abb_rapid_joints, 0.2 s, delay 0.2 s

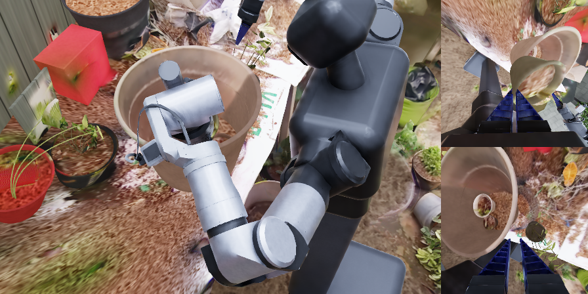R joints 66 -117 -94 -115 -125 70 -67, 351 -225 326, 27 38 -88, 29 -91 -30, 22. L joints 44 111 92 -115 138 90 -7, 264 213 410, 15 -36 -92, 75 -57 35, 7. Camera -43 785 1269, 24 -55 -80, -92 -40 -1
T_ROB_R: MoveAbsJ [65.6,-117.3,-94.4,-114.7,-124.6,70.0,-66.8], vmax, fine, tool0;
T_ROB_R: g_MoveTo 22.2;
T_ROB_L: MoveAbsJ [44.5,111.4,92.3,-115.4,137.6,89.9,-6.7], vmax, fine, tool0;
T_ROB_L: g_MoveTo 7.4;

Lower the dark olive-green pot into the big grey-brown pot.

T_ROB_R: g_MoveTo 22.3;
T_ROB_L: MoveAbsJ [45.1,121.4,92.1,-112.3,138.9,85.2,-5.8], vmax, fine, tool0;
T_ROB_L: g_MoveTo 0.0;
